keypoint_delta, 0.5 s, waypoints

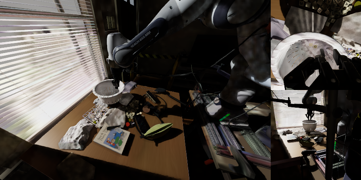R -137 389 525, -9 100 0, -15 -1 -99, 27. Camera 601, 1 63 78, 100 -1 0

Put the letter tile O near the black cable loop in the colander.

R655513421485499502531502496
